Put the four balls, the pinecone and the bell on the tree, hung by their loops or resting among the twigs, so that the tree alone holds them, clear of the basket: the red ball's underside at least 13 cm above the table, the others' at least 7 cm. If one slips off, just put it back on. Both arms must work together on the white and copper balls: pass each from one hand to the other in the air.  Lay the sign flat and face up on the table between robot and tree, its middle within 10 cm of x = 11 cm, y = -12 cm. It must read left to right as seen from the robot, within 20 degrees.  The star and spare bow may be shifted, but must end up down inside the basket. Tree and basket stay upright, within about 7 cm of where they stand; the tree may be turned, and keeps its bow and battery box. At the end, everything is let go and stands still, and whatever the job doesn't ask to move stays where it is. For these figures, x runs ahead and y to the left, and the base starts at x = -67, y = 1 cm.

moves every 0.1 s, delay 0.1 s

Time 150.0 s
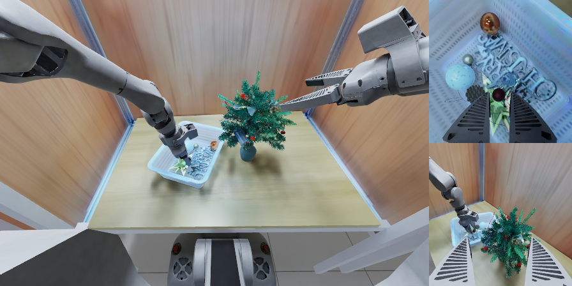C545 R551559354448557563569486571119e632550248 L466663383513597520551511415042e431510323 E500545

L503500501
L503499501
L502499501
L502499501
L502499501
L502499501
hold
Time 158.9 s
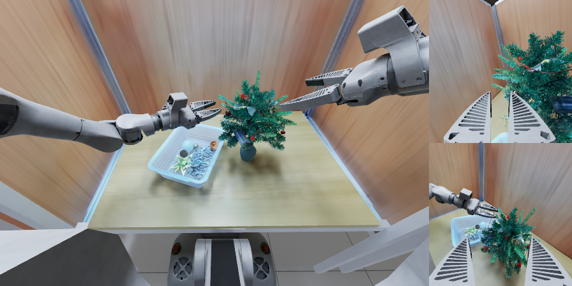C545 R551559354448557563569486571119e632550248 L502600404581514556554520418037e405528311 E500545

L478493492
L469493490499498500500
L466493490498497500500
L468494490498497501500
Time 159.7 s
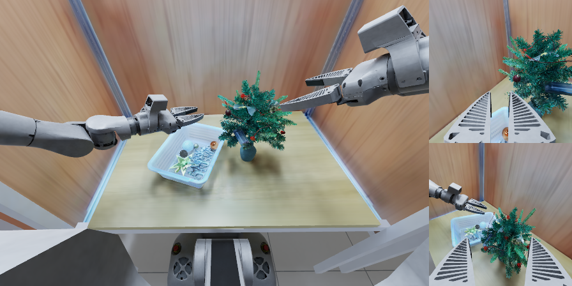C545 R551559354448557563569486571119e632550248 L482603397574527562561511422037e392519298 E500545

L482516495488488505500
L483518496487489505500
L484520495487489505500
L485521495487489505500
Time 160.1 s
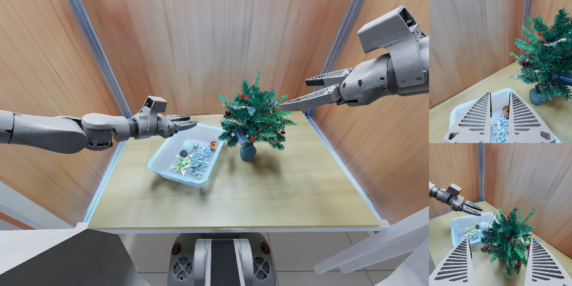C545 R551559354448557563569486571119e632550248 L475612394560544566573502432037e388512292 E500545

L487523494487489505500e506485506
L487524494487490505500e510485511
L490521496488491505500
L489522496487490506500
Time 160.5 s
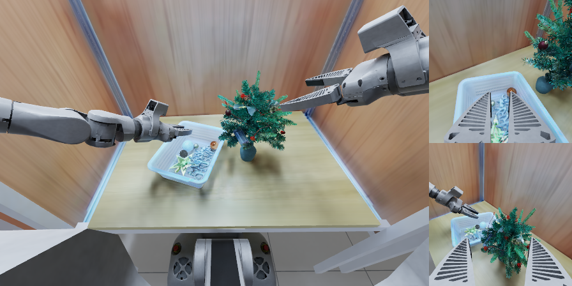C545 R551559354448557563569486571119e632550248 L468622392546561565584494446037e390507293 E500545

L489524494487490506500
L489525494487490506500
L488527494487490506500
L488526493487491506500
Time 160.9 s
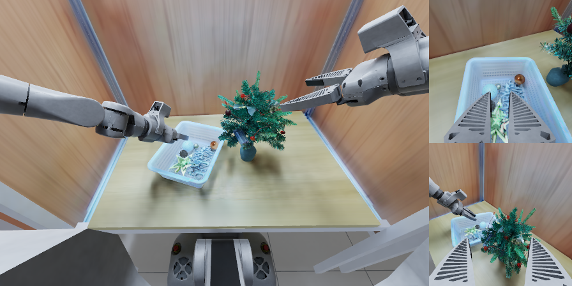C545 R551559354448557563569486571119e632550248 L463631390531575558592492461037e395504299 E500545

L492518495492495504500
L493515496494496503500
L492515496493494503500
L493514497493495503500
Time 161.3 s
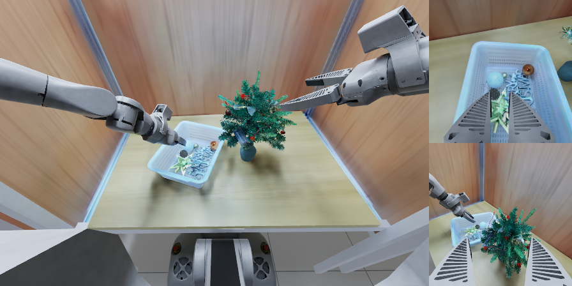C545 R551559354448557563569486571119e632550248 L460638388522583550595492471037e400503304 E500545

L494512497494497503500
L494510498496497502500
L496508498497497502500
L496507498497497502500
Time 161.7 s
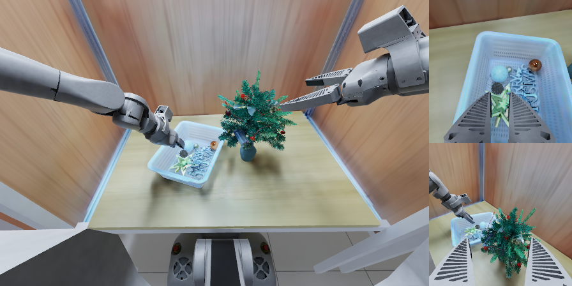C545 R551559354448557563569486571119e632550248 L458642387517588545597493477037e404503308 E500545

L497506498497498501500
L496507498497498501500
L497507499497498501500
L498505499
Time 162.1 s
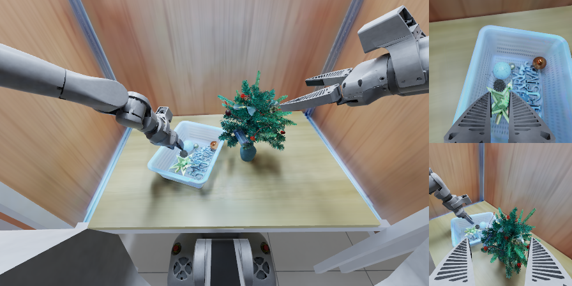C545 R551559354448557563569486571119e632550248 L457644386515590542598493481037e405503309 E500545

L498504499
L498503499
L498502500
hold
hold
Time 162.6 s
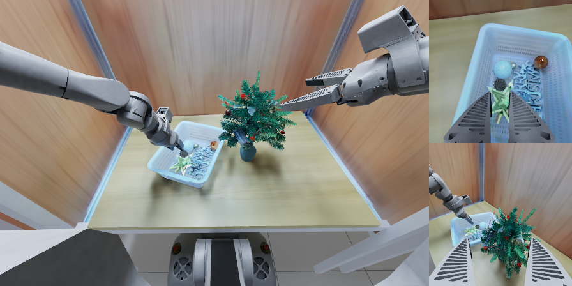C545 R551559354448557563569486571119e632550248 L456645386514590541598493481037e406503310 E500545

hold
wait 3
L503513507499500501520
L505525513499500501520
L506526510499500500511
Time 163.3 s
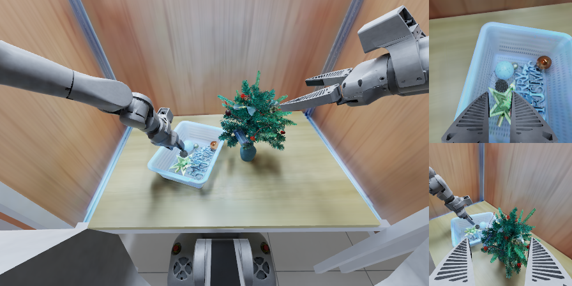C545 R551559354448557563569486571119e632550248 L456648389513590541598494481051e408505312 E500545

L505523508
L505520509
L505518508
L504515506
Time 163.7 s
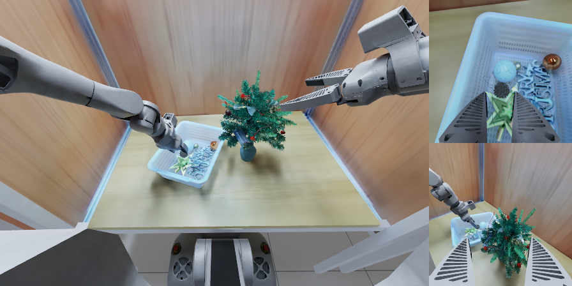C545 R551559354448557563569486571119e632550248 L457657392513591540598494482056e414511316 E500545

L504509504
L503507503
L504506504
L503506504
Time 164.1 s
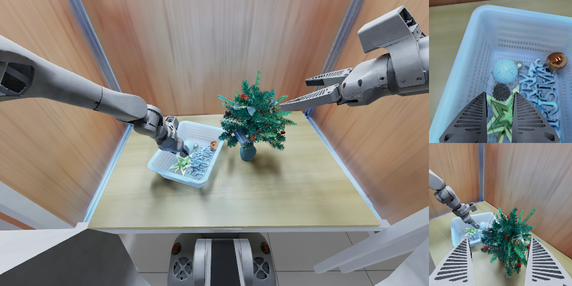C545 R551559354448557563569486571119e632550248 L458661394513591540598494482056e417515318 E500545

L503505504
L503504503
L503504503
L503504503
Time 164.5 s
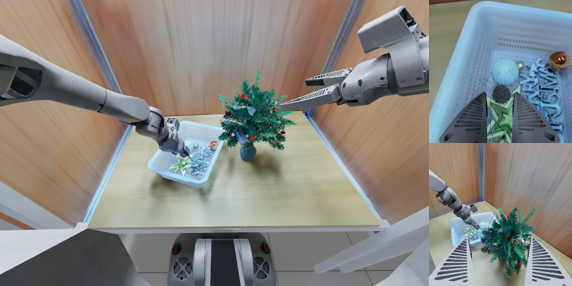C545 R551559354448557563569486571119e632550248 L458664395513591540598494481056e418516319 E500545

L503503503
L502501502
L502500501
L502499501
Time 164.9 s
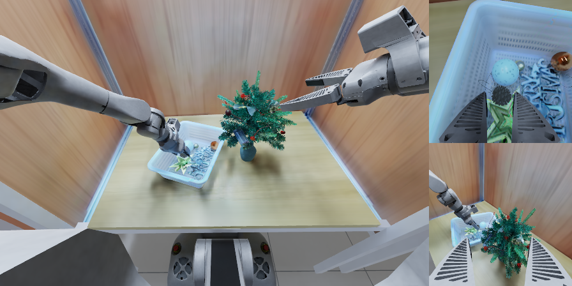C545 R551559354448557563569486571119e632550248 L458665395513591540598494481056e419518319 E500545

L502499501
L502499501
L502499501
hold
hold
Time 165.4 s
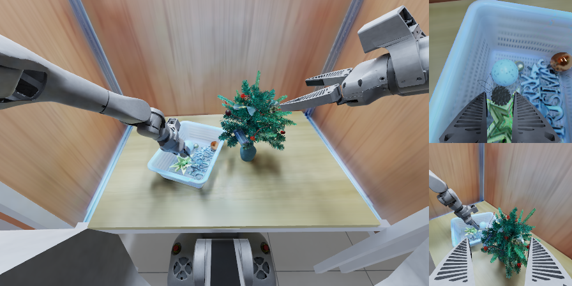C545 R551559354448557563569486571119e632550248 L459665396513591540598494482056e419518319 E500545

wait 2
L500500500500500500474
L500500500500500500474
L500500500500500500490
L500500500500500500493
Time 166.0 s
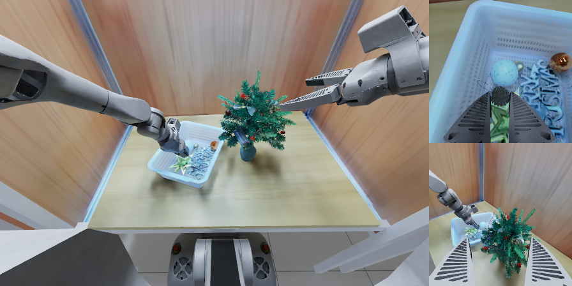C545 R551559354448557563569486571119e632550248 L459664396513591540598494482038e419517319 E500545

L500500500500500500493
L500500500500500500493
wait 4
L498482494
L496465488
L493450487500501501490
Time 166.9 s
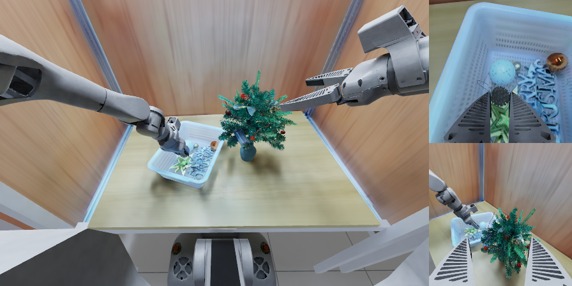C545 R551559354448557563569486571119e632550248 L460661394514591540598493481038e417514318 E500545

L493444487
L501443492501507503490
L507445495502513505490
L511452500503516507490
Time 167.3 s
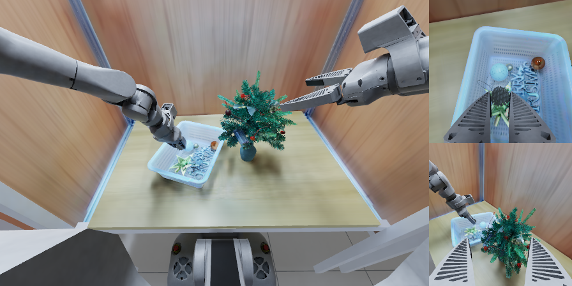C545 R551559354448557563569486571119e632550248 L460641388514591539597496475038e410500312 E500545

L514459502503517507490
L517463502502519507490
L517463502502519507490
L516463503503518507490
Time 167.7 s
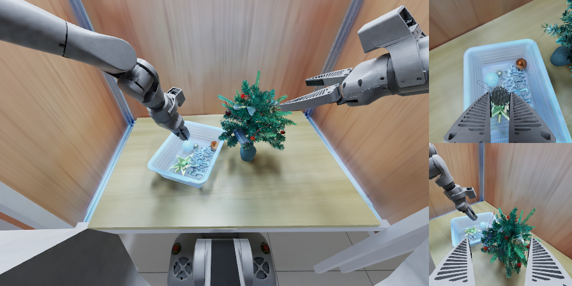C545 R551559354448557563569486571119e632550248 L466625388515591537587505452038e413488309 E500545

L516463504503518507490
L517463503502518508490
L517464504502518508490
L517464505503518508490
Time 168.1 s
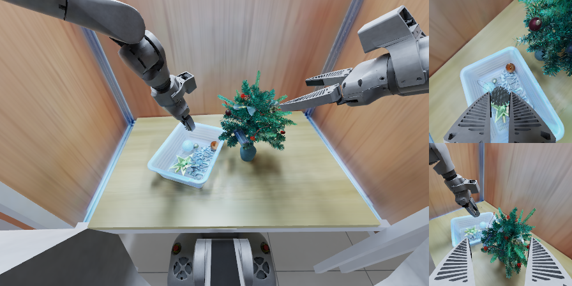C545 R551559354448557563569486571119e632550248 L474611388516592536571514431038e420479307 E500545

L517465504503517508490
L519466504503517507490
L520467505503518507490
L520468505502518508490
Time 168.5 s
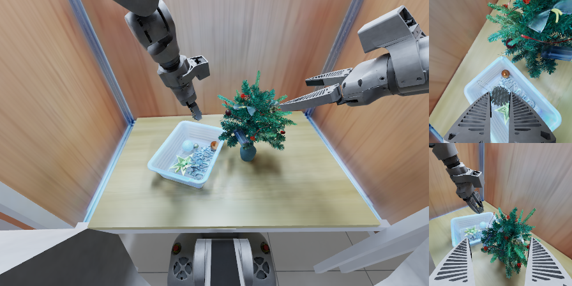C545 R551559354448557563569486571119e632550248 L482598389517592534549522416038e428471305 E500545

L522468505502517508490
L524470506503517507490
L525471506503517507490
L527472507503518507490
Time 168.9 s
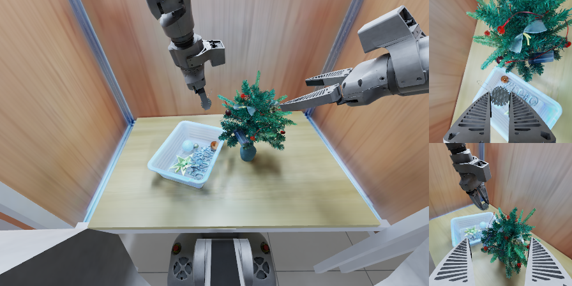C545 R551559354448557563569486571119e632550248 L492587390516593532524528407038e438465303 E500545

L529473507503518507490
L528476506503516507490
L526478506503515506490
L522482505502513505490
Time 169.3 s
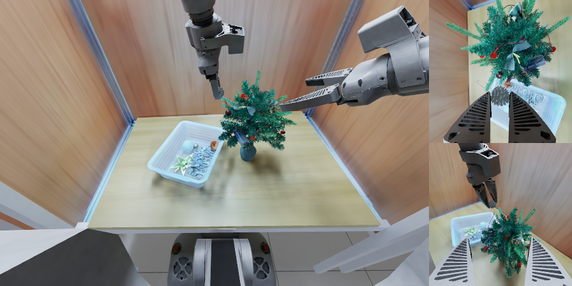C545 R551559354448557563569486571119e632550248 L503578392515594531498531405038e448463301 E500545

L519484505502511504490
L510490504502506503490
L503495502
L499497502
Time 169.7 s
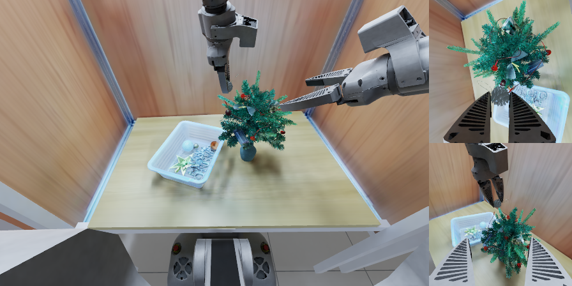C545 R551559354448557563569486571119e632550248 L509573393514594531485532407038e454462301 E500545

L499497502
L499498502
L499498502
L499498502
L499498501
hold
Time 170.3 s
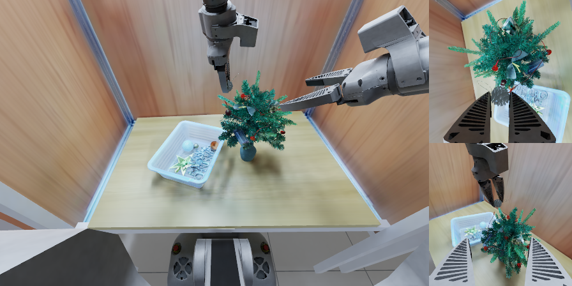C545 R551559354448557563569486571119e632550248 L509573393514594531485533407038e454462301 E500545

hold
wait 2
L502513504499500499490
L503522508
L504524506
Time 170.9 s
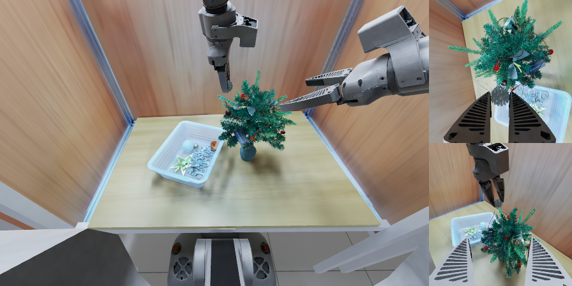C545 R551559354448557563569486571119e632550248 L510575395514594531485533407038e454463301 E500545

L503521504
L502519504
L501517504
L501514503
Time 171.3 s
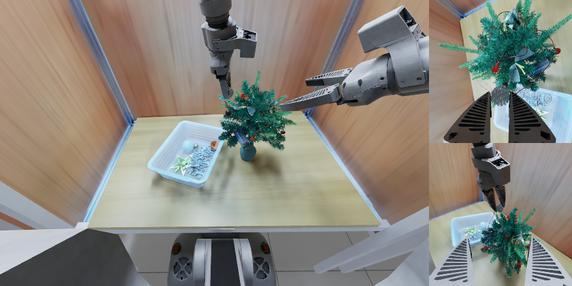C545 R551559354448557563569486571119e632550248 L511582397515594531486533407038e456467305 E500545

L501511502
L501509502
L501508502
L501508502
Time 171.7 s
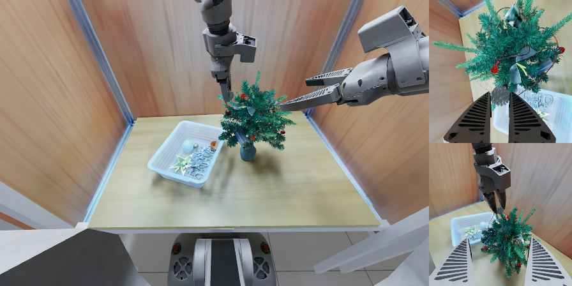C545 R551559354448557563569486571119e632550248 L512585398515594531486533407038e456469307 E500545

L500509501
L500509501
L500508501
L500505501
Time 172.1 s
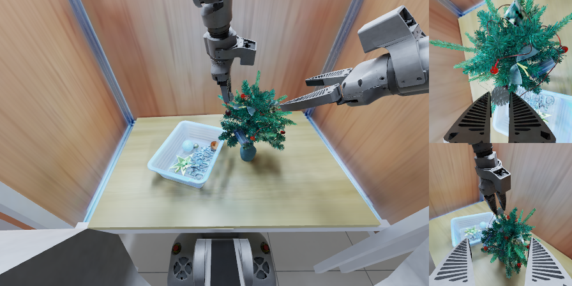C545 R551559354448557563569486571119e632550248 L512587398515594531486533407038e457470307 E500545

L500503500
L500503500
L500503500
L500503500
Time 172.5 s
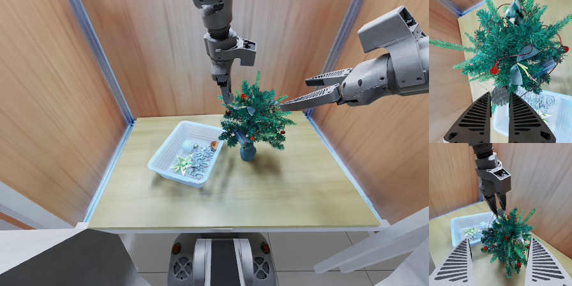C545 R551559354448557563569486571119e632550248 L512587399515594531485533407038e457470308 E500545

hold
hold
hold
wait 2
L500500500500500500514
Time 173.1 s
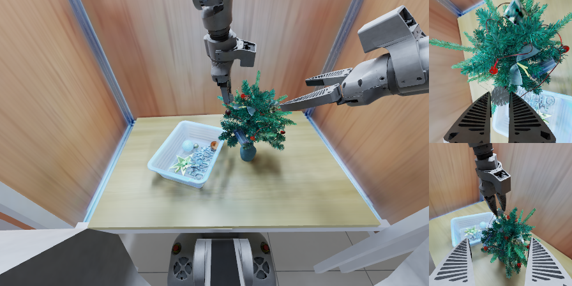C545 R551559354448557563569486571119e632550248 L512588399515594530485533407038e457471308 E500545

L500500500500500500512
L500500500500500500509
hold
hold
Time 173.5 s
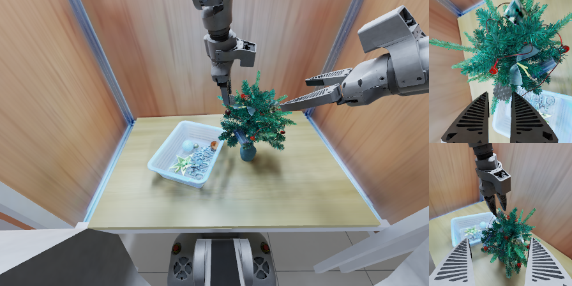C545 R551559354448557563569486571119e632550248 L512588399515594530485533407048e457471308 E500545

hold
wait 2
L498488496
L496476492
L490462487501502500500
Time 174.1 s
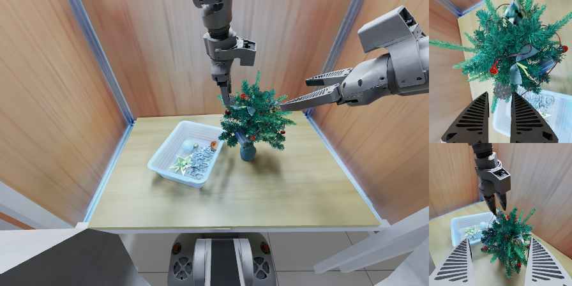C545 R551559354448557563569486571119e632550248 L511586398514594530485533407048e456469307 E500545

L484454485501503500500
L475471491503505501500
L466492498505507503500
L466503498505509503500
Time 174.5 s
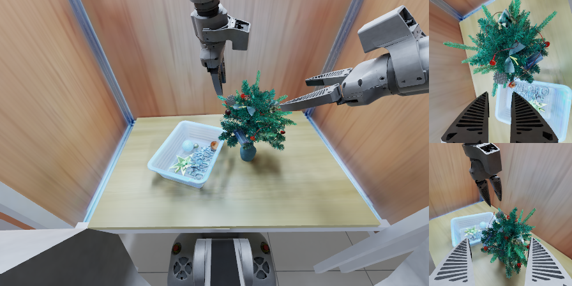C545 R551559354448557563569486571119e632550248 L503575394514594532479535409048e449461300 E500545

L473511500505509502500
L477519502505509501500
L478524501504509502500
L484528500504509502500
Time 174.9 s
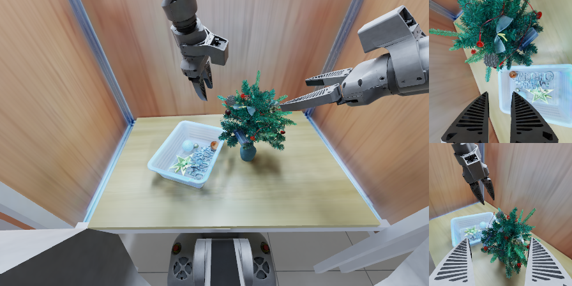C545 R551559354448557563569486571119e632550248 L491581395515592537466540415048e439461299 E500545

L490532500504509502500
L491535499504509502500
L494537499504509502500
L498538499504509502500
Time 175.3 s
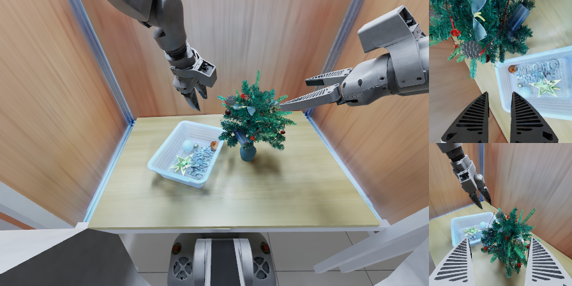C545 R551559354448557563569486571119e632550248 L486594396517589542454545423048e436465302 E500545

L499538498503509503500
L501539497503509503500
L503539498504509503500
L503540497504509503500
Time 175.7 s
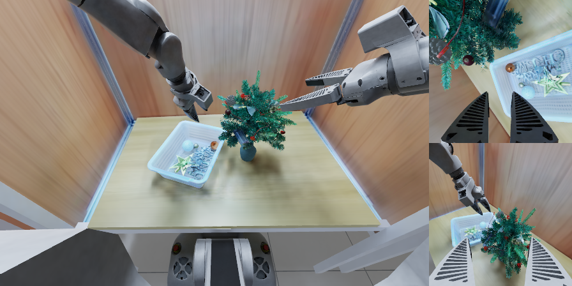C545 R551559354448557563569486571119e632550248 L485608397519587546443548433048e437471308 E500545

L502525497502506502500
L503525497502506502500
L505530500504508503500
L504538499504509503500
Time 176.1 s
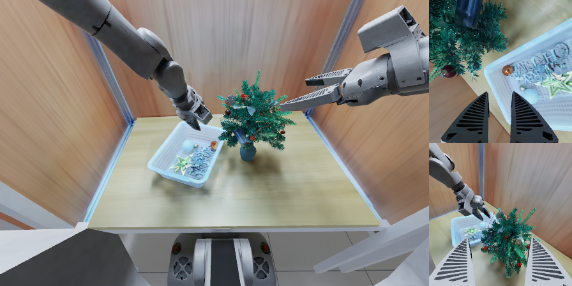C545 R551559354448557563569486571119e632550248 L487620397521585548435549442048e439478313 E500545

L503524499502505502500
L503524499502505502500
L505525502504507502500
L504528499503506503500
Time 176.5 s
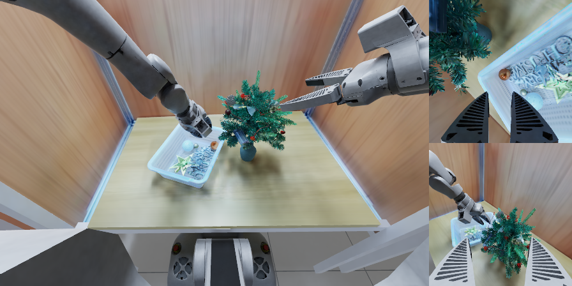C545 R551559354448557563569486571119e632550248 L489630397524584550428549451048e443485317 E500545

L504522499503505502500
L503518500503504502500e498517507
L502515500502503502500e496515505
L501512500501502501500
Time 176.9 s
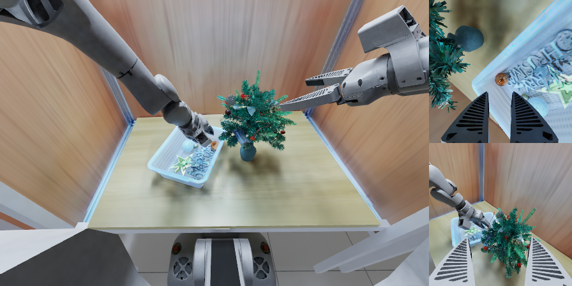C545 R551559354448557563569486571119e632550248 L490639397525582551423549459048e445492320 E500545

L501509501501502500500
L501507501
L500507500501502501500
L501505500
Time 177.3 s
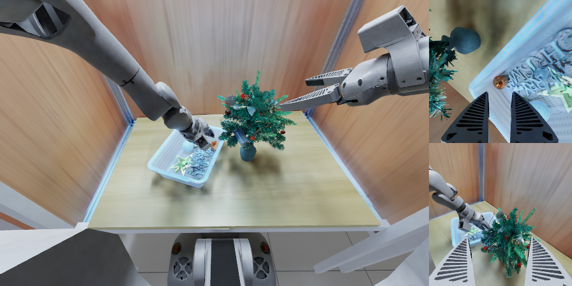C545 R551559354448557563569486571119e632550248 L491643397526582551422549462048e444496322 E500545

L501505501
L501505502501501501500e495507502
L501503502e494506502
L498502501
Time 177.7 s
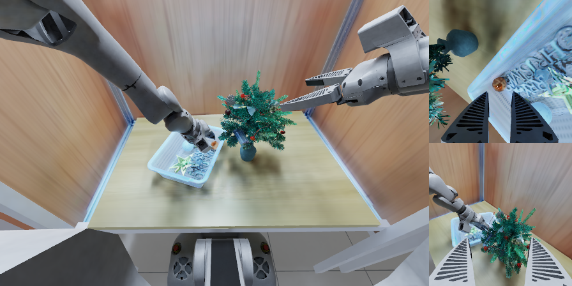C545 R551559354448557563569486571119e632550248 L492645397526581552420548464048e445498322 E500545

hold
hold
L500498502
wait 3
L505511508501500500507
L509522515501500499508
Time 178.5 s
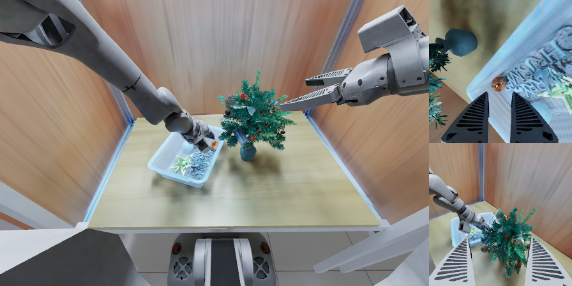C545 R551559354448557563569486571119e632550248 L491645398526581552420549464049e444500323 E500545

L509525511500501499505
L509523507
L509520507
L508518506
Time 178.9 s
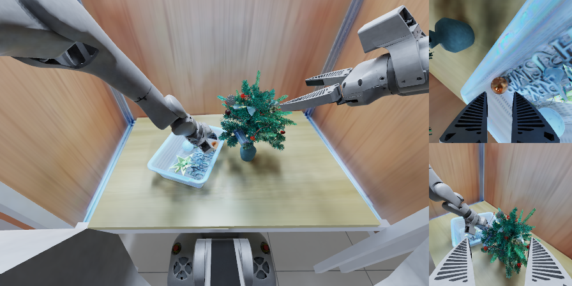C545 R551559354448557563569486571119e632550248 L494653405526580553421550465054e447509325 E500545

L507515504
L505511501
L504509500
L504508501
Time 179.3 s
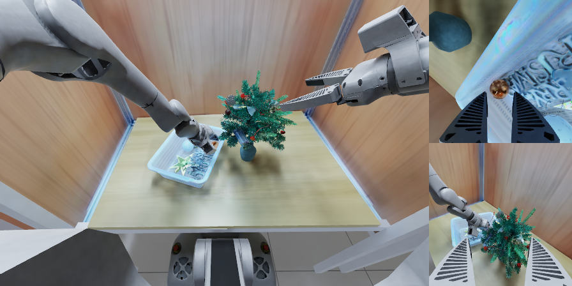C545 R551559354448557563569486571119e632550248 L495658407527580553421550465054e450514325 E500545

L504507501
L504507500
L504507500
L504507500
